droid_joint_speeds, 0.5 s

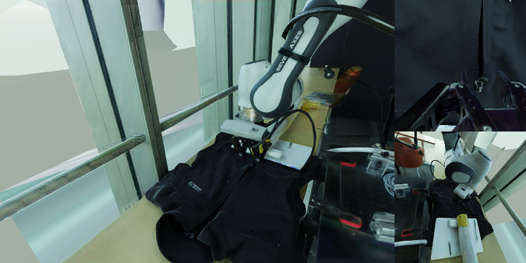R joints 9 35 -5 -121 9 156 89, 561 40 62, 0 1 -100, 100 -3 0, 41. Camera 339 608 474, 57 -71 -42, -80 -60 -8

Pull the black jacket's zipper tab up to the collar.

[0.00, 0.02, 0.00, 0.01, 0.01, 0.01, 0.00, 0.56]
